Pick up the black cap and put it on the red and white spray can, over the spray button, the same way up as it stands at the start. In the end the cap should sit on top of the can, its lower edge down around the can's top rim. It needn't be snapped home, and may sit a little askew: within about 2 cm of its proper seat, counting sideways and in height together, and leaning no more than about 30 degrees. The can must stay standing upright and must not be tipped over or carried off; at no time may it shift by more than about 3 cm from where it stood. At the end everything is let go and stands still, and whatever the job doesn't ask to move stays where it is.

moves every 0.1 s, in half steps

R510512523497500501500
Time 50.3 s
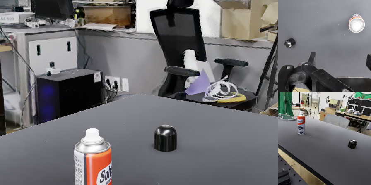C513 R485507404514596524434527429087e584412345

R518524548
R533546584494500504500
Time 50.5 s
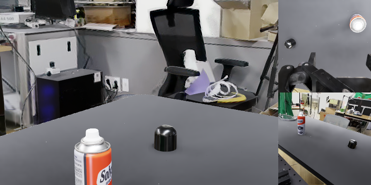C513 R486508407514596522434526430087e583412346

R545564615491498505500
R553576633491498505500
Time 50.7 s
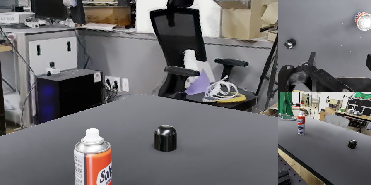C513 R489512415512597520433523429087e582411348

R557580639491498505500
R554582635491498505500
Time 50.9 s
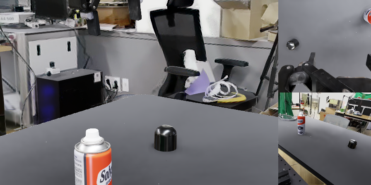C513 R493518425511598517432520429087e580411352

R553580633491496505500
R551582632491496505500
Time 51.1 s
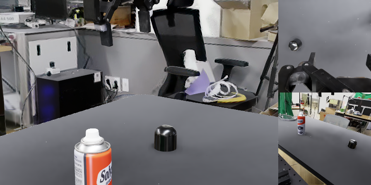C513 R497524434509599514432517429087e577411357

R550584629491496505500
R548586629492496503500
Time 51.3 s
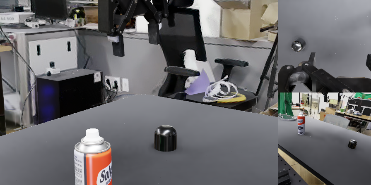C513 R502530443507599512432514428087e574411363

R545586630492496503500
R540588632491498505500
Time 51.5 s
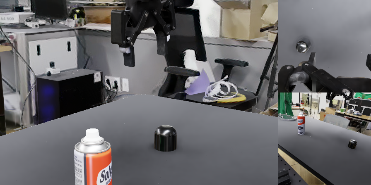C513 R506536452506599510432512428087e571412369

R537590633491498505500
R535596630489498506500
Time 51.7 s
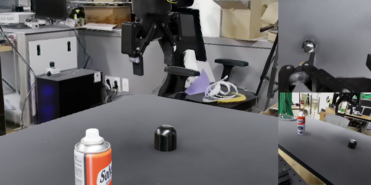C513 R510542461505599509432510428087e568414377

R532602627489498506500
R529610621488498508500
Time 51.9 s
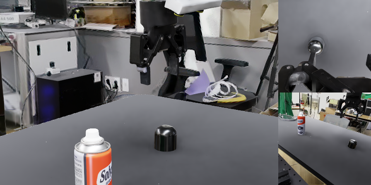C513 R512547468505600507432508427087e565416383

R526618618488498508500
R519614598489498506500
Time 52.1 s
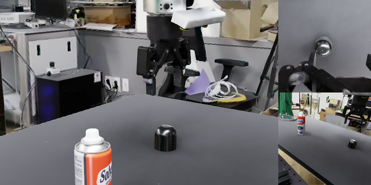C513 R516557477503600503432504427087e561421393

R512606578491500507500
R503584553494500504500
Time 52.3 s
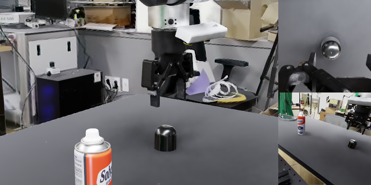C513 R518565482502600501432502427087e559426400

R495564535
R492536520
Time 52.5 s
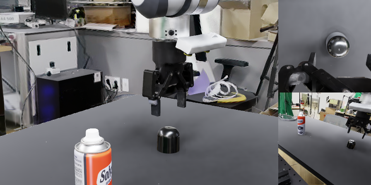C513 R518570484502600500431501427087e558429404

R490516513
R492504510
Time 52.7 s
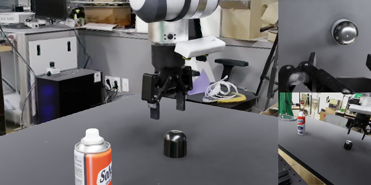C513 R518571485502600500432501427087e557430405

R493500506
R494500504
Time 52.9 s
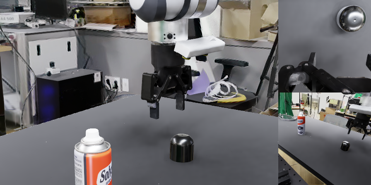C513 R517571485502600500432501427087e557430405

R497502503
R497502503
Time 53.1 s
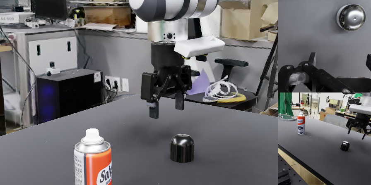C513 R517571485501600500432501427087e557430405

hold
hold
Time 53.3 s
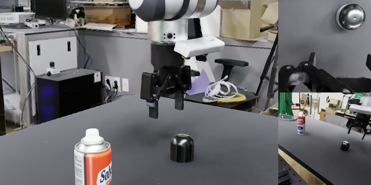C513 R517571485501600500432500427087e557430405

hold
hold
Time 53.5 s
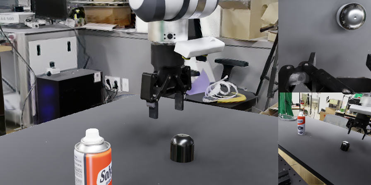C513 R517571486501600500432500427087e557430406

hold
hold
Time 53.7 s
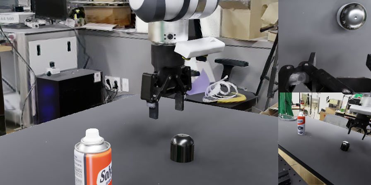C513 R517571486501600500432500427087e557430406

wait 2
R511510477
R522522455
R532534435
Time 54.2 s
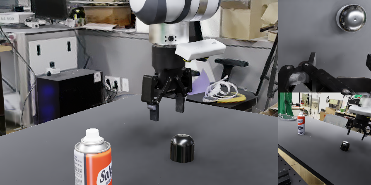C513 R518573484500600500432500427087e557430406

R538538427
R533528438
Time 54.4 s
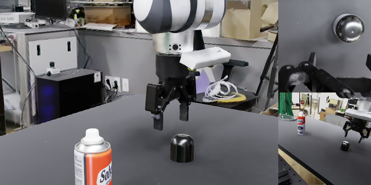C513 R520577480501600499432500427087e557430406

R528522446
R524516456
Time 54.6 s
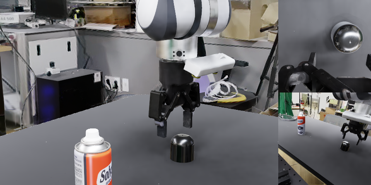C513 R521580477501600499432500427087e557430406

R521516459
R519514462
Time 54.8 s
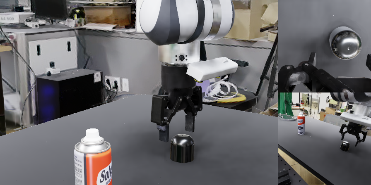C513 R522581475501600499432500427087e557430406

R517512468
R514512475
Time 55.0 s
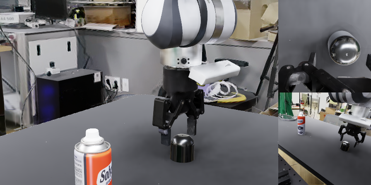C513 R523582473500600499432500427087e557430406

R513512479
R511514483
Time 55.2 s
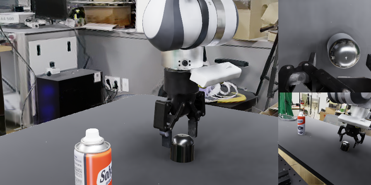C513 R523583472500600500432500427087e557430406

R508516484
R508514486
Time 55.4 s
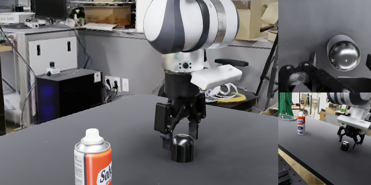C513 R524585472500600500432500427087e557431407

R507510488
R506504490
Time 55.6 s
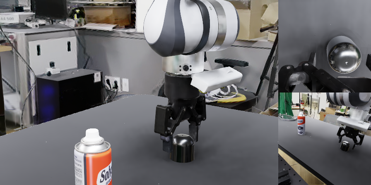C513 R524586472500600500432500427087e557432407

R506500490
R506498490
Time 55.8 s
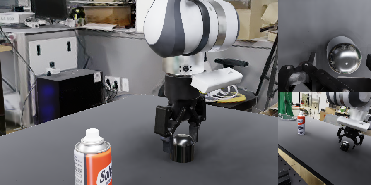C513 R524586472500600500432500427087e557432407

R506498490
R506498491
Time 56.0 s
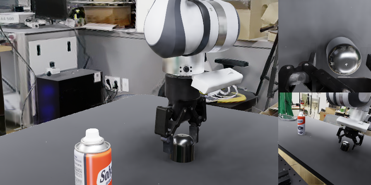C513 R524586471500600500432500427087e557432407

R505496493
R504494495
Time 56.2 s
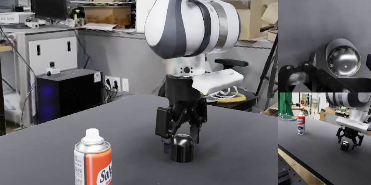C513 R524586471500600499432500427087e557432407

R503494497
R503492499
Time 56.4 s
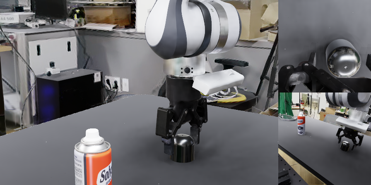C513 R525586470500600499432500427087e557432407

R501492498
R500494500
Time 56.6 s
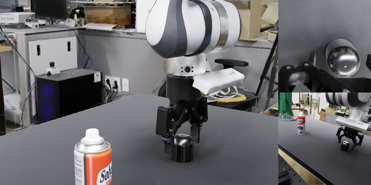C513 R525586470500600500432500427087e557431407

hold
hold
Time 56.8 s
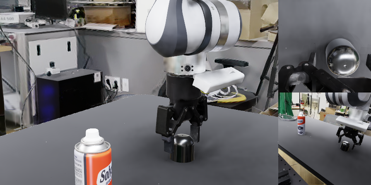C513 R524585470500600500432500427087e557431407

hold
hold
hold
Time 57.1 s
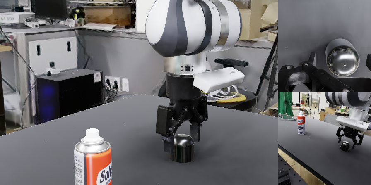C513 R525585470500600500432500427087e557431407

R503502499500500500460
R503500499500500500460
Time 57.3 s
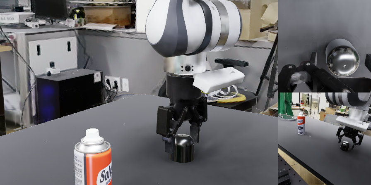C513 R525585470500600500432500427079e557431407

R503500499500500500460
R503498499500500500460
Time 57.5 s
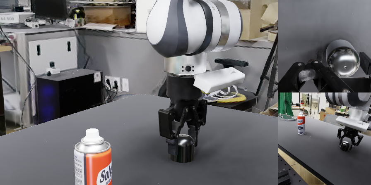C513 R525585470500600500432500427066e557431407

R500498500500500500460
R500498500500500500460
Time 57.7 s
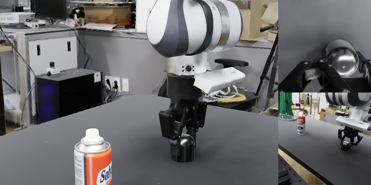C513 R525585470500600500432500427052e557431407

R500498500500500500460
R500498500500500500460
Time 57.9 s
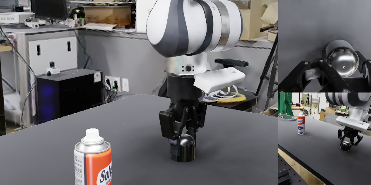C513 R525585470500600500432500427052e557431407

R499482497500500500460
R498468495
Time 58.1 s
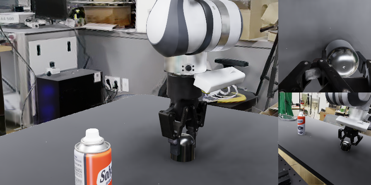C513 R525585470500600500432500427052e557430406

R489434478
R483404461
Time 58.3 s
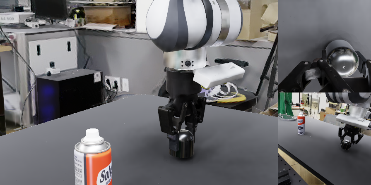C513 R524581470500600500432500427052e558428404

R470380434
R461364414
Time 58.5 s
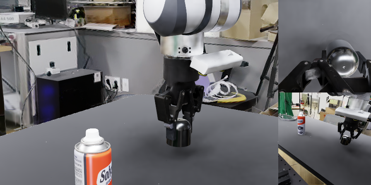C513 R522574467500600500432500427052e561424398

R452364393
R449370379
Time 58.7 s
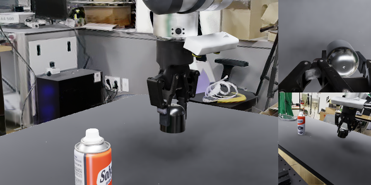C513 R517564460500600500432500426051e563419389

R446382371
R445390366
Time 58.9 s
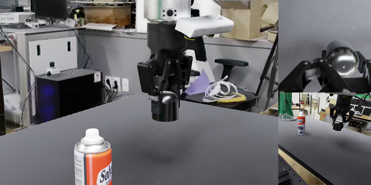C513 R513556451501600500433501426051e566415379

R442400365
R437406361
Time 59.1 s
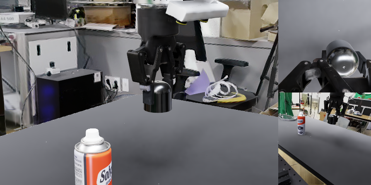C513 R509549442502600501433502426051e570412370

R432418357
R427426353
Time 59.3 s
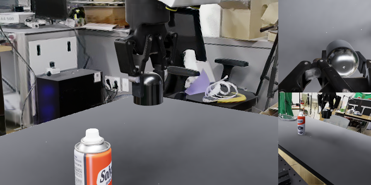C513 R505544435502600501433502426051e572411365

R424440349496504505490
R420450348496504505490
